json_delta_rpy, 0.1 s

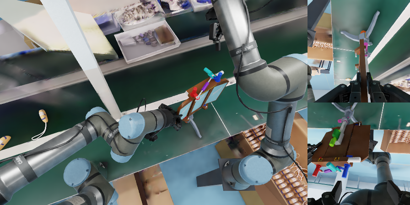R 421 -254 493, -74 -11 -66, 26 -95 -14, 88. L 223 -61 305, 41 -57 -71, 82 57 1, 15. Camera -80 39 1008, 46 1 -89, -1 -100 -2

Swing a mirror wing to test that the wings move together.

{"left": {"position": {"x": 0.6, "y": 0.8, "z": 0.2}, "rotation": {"roll": 0.0, "pitch": 0.0, "yaw": -0.9}, "grip": 0.16}}
